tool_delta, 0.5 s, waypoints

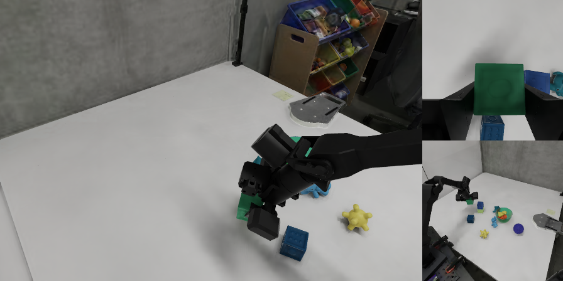R 105 529 389, -41 88 22, 28 -11 95, 47. Camera 675, 1 65 76, 100 -2 0

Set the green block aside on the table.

R467440577517499492494
